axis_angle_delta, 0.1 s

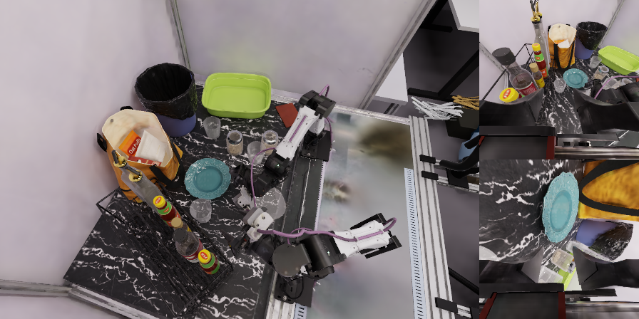R 287 28 84, 81 7 -58, 58 -10 81, 65. L 213 281 344, 91 -41 -9, -41 -91 1, 69. Camera 142 451 972, 15 -49 -86, -96 -28 0

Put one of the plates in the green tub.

right position: -1.0 -0.3 -1.9; rotation: -0.99 -0.11 -0.11 5.6; gripper: 6.5
left position: 0.0 0.0 0.0; gripper: 7.0
